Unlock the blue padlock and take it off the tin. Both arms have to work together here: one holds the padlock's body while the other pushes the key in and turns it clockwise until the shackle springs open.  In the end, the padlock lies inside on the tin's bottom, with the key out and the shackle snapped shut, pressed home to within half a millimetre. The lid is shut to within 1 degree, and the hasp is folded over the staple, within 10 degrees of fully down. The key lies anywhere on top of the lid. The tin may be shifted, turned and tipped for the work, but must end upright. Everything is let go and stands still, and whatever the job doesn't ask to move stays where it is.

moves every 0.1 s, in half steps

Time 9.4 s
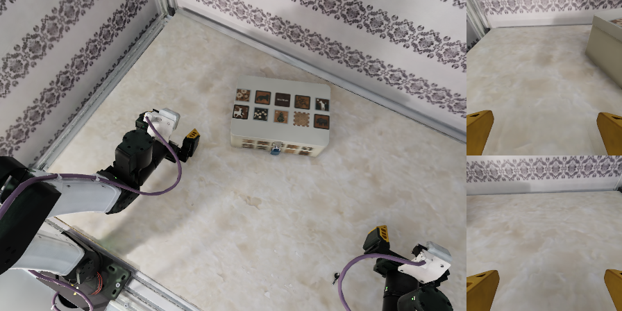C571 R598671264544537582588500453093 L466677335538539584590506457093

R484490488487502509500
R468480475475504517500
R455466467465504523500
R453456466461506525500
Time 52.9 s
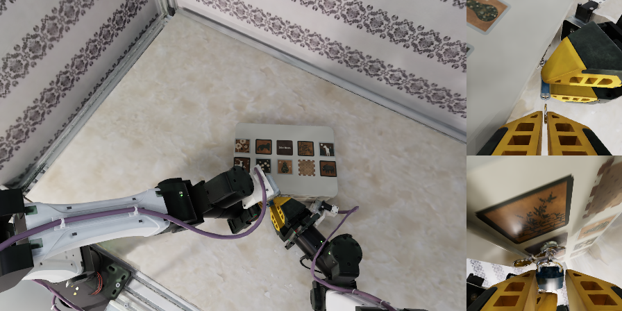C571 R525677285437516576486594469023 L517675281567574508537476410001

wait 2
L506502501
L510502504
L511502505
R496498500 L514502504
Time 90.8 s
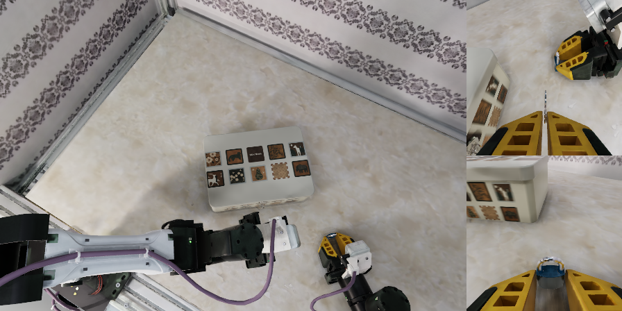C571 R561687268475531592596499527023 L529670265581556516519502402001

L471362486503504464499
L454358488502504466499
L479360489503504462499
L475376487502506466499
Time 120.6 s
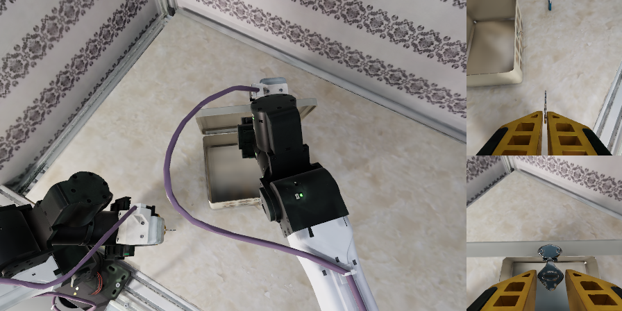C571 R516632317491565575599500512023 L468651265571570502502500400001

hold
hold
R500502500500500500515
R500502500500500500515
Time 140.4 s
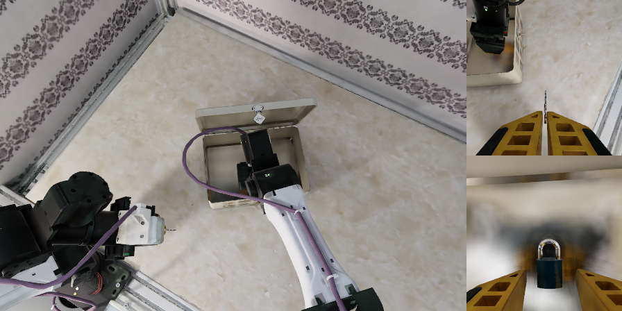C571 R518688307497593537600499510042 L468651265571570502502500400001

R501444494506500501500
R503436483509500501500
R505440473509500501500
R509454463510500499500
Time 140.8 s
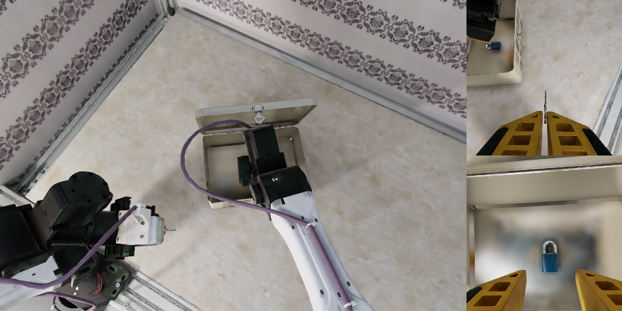C571 R518674307494589545600501510042 L468651265571570502502500400001

R508470458513500499500
R506472457517500499500
R501460461522500499500
R498446468529500499500
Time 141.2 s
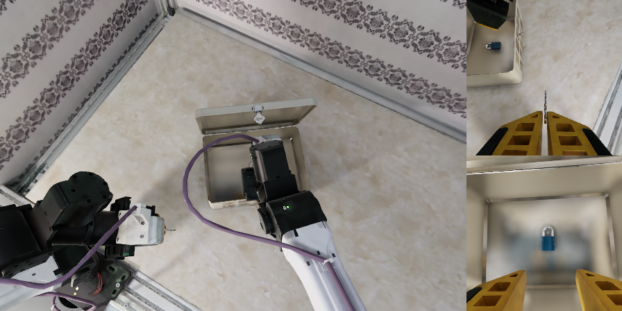C571 R519666299493585552599502511042 L468651265571570502502500400001

R497426479532500498500
R499416483532502498500
R501406491532502498500
R501406491529502499500
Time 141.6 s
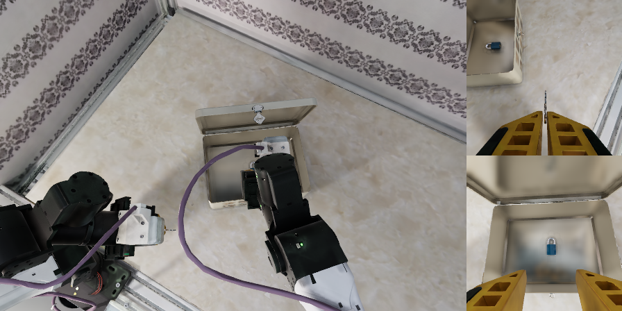C571 R518648296490574567599503512042 L468651265571570502502500400001

R502420501523502498500
R497432512519500496500
R495450539513500494500
R492456559509500494500
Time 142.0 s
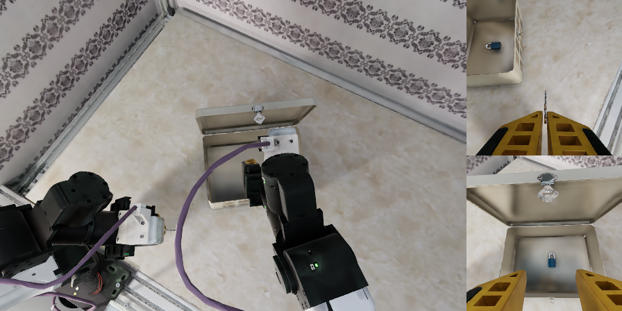C571 R518633298488564576599503513042 L468651265571570502502500400001

R493480560501502494500
R497528550491502492500
R503564533480504490500
R505568526480504490500
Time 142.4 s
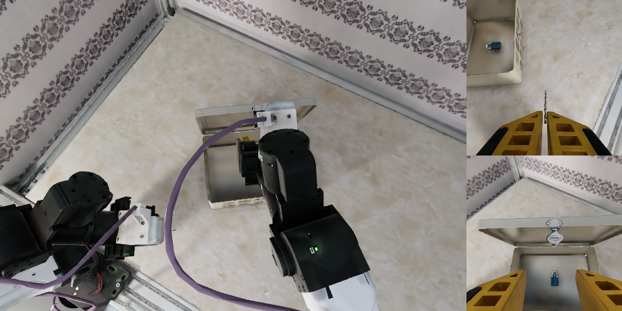C571 R515626305487560579599503514042 L468651265571570502502500400001

R505554526484504492500
R507546526488504493500
R506544528488502493500
R506548528486502492500
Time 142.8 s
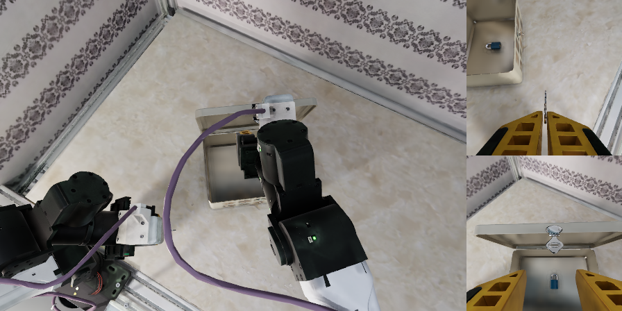C571 R515625308488560579599502513042 L468651265571570502502500400001

R506552525485502493500
R504556517485502493500
R504558512485502493500
R503556511485502493500
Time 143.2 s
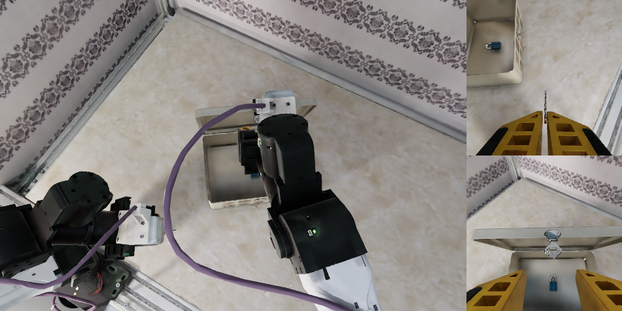C571 R516625309488561579599502513042 L468651265571570502502500400001

R503556511487502494500
R503554511487502494500
R504550509489502495500
R504534505492502495500
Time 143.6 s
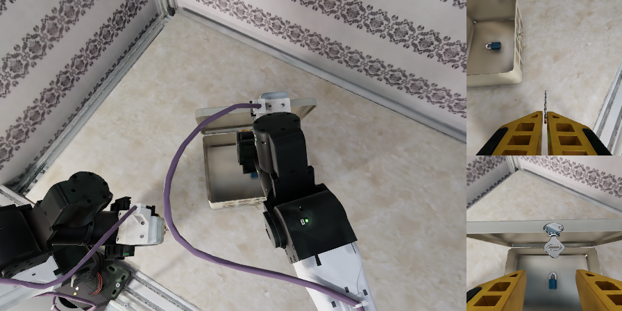C571 R515631310489565575599501513042 L468651265571570502502500400001

R506512501
R504500500
R503494502
R502494501
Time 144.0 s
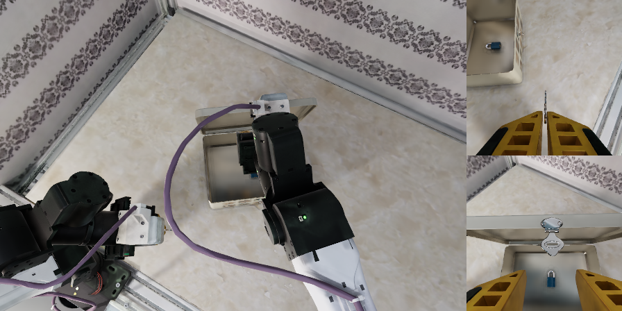C571 R516633310491566575599500513042 L468651265571570502502500400001

R502494501
hold
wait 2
R498498511
R497498520
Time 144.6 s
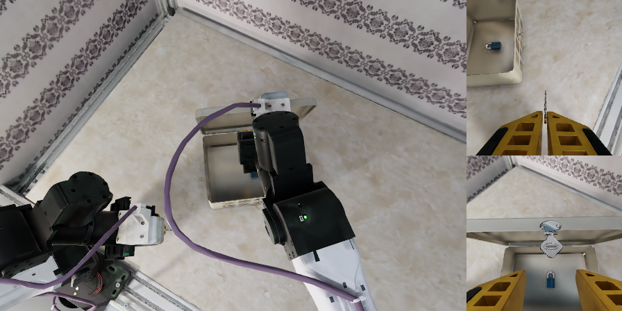C571 R516631311491565575599500512042 L468651265571570502502500400001

R497500527
R499510525
R498516518
R498514515496500500495
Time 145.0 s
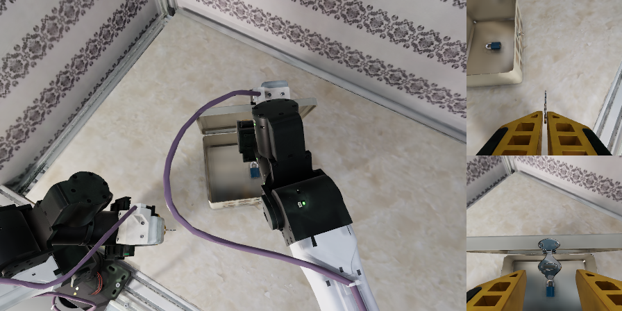C571 R516631315491564576599499512041 L468651265571570502502500400001

R496512514497498501495
R497510517
R497510512
R496510510
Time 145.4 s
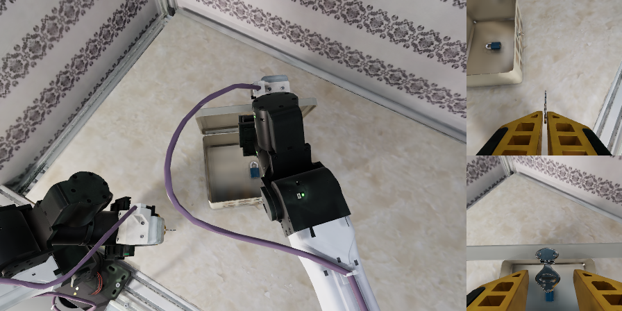C571 R516631318492564576599499511038 L468651265571570502502500400001

R493512503
R493512500
R494512499
R494512499
R494510499
R494510499
R496508500
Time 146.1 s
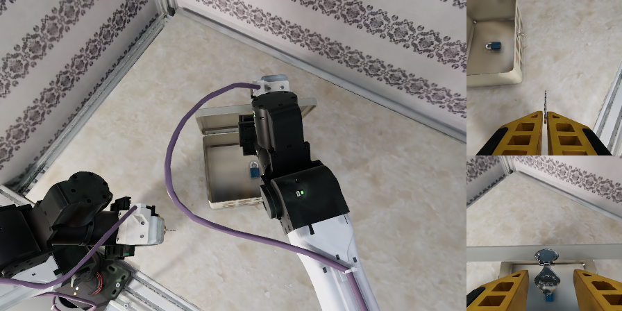C571 R516632318492565576599499511038 L468651265571570502502500400001

R496506500
R497502498
hold
hold
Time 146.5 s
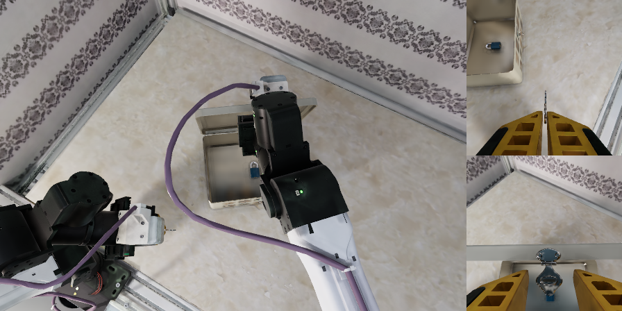C571 R516632318491565575599500512038 L468651265571570502502500400001

R498500499500500500495
R500500500500500500495
R500500500500500500495
R500500500500500500495
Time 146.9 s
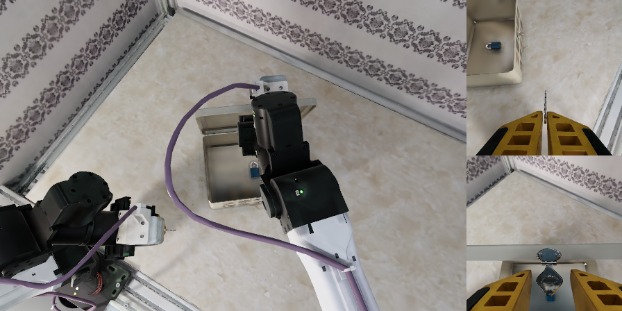C571 R516632318491565575599500512031 L468651265571570502502500400001

R500500500500500500495
R500500500500500500495
R500500500500500500495
R500500500500500500495
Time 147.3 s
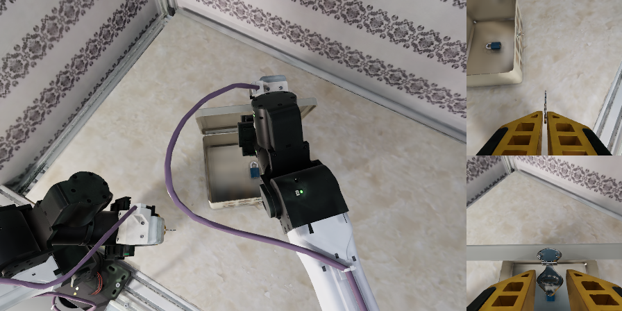C571 R515632318491565575599500512024 L468651265571570502502500400001

R500500500500502500495
R501500498500502500495
R501500498500502500495
R503500499500502500495
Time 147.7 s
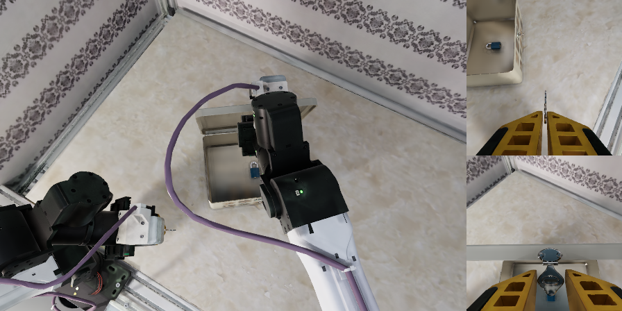C571 R515632318491565575599500513023 L468651265571570502502500400001

R503500499500502500508
hold
hold
hold
R506510471504502500500
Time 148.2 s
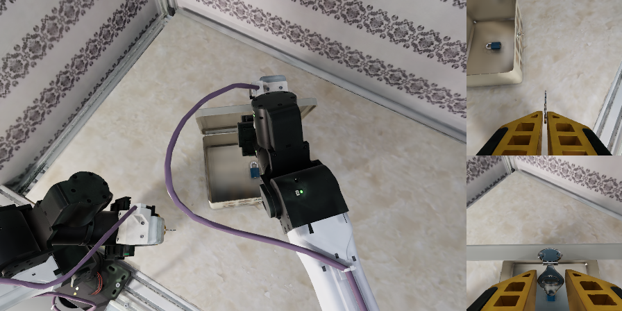C571 R515632318490565576599500513023 L468651265571570502502500400001

R513520445509504501500
R515520441509506501500
R515528439509506501500
R512530446516506501500
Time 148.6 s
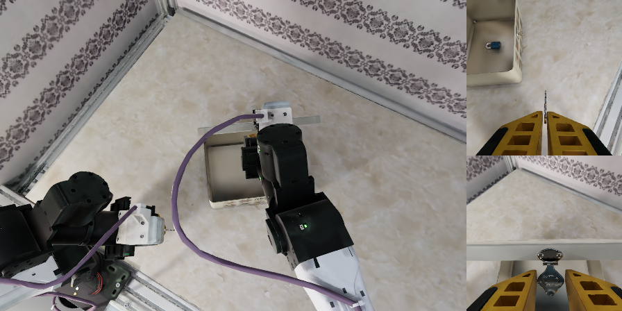C571 R517636308490562578599500513023 L468651265571570502502500400001

R511526453513506501500
R509530451513506501500
R507526455520506503500
R505514461520504503500
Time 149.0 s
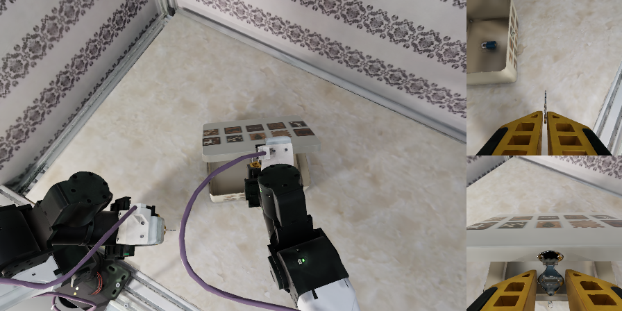C571 R519646299491562578599500512023 L468651265571570502502500400001

R503508464526504504500
R504496472533504504500
R503488476533504504500
R501490479533504504500
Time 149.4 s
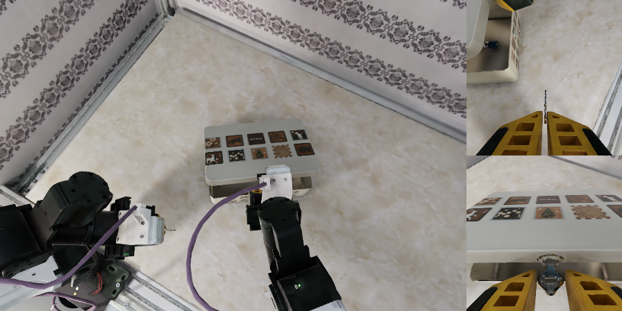C571 R520658290491561579599499511023 L468651265571570502502500400001

R499494483536504506500
R500488486535502505500
R499500487533502504500
R497502493536502506500
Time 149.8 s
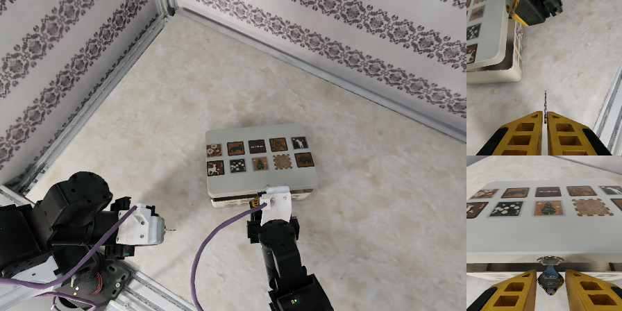C571 R521666285491555583599499511023 L468651265571570502502500400001

R497496498535502505500
R496506502530502505500
R494510510528502504500
R493514507527502505500
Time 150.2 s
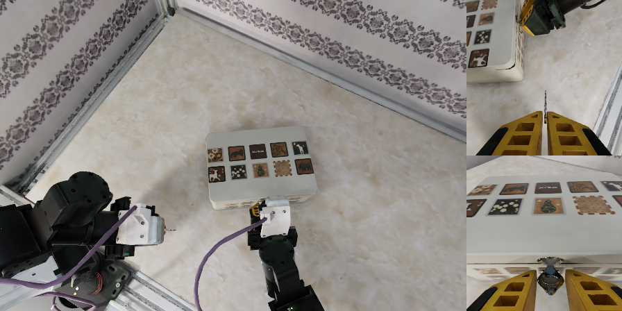C571 R521673283491549587599499510023 L468651265571570502502500400001

R493510507526500504500
R495500508526500504500
R494490510523500505500
R493494507526500504500
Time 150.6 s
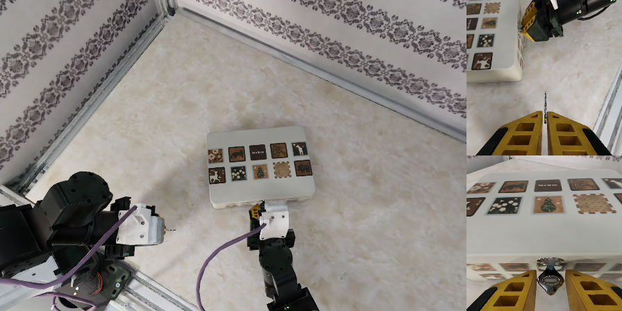C571 R521676284491542590600499510023 L468651265571570502502500400001

R492500505528500504500
R493502503530500505500
R494506499531500503500
R496510495531498503500
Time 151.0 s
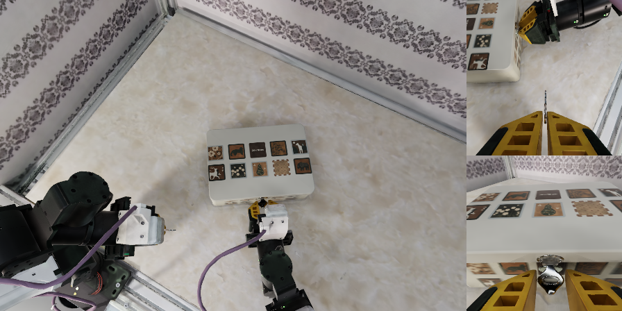C571 R520676286491528596600500509023 L468651265571570502502500400001

R497512493529498502500
R496510491519498500500
R497510489507498500500
R499510487
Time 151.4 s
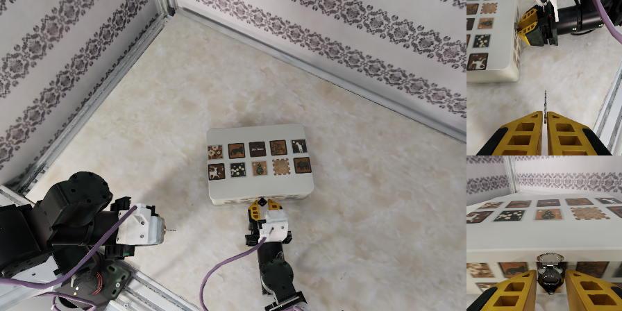C571 R520676287491517598600501509023 L468651265571570502502500400001

R499510487
R499510487
R499510487
R497510489
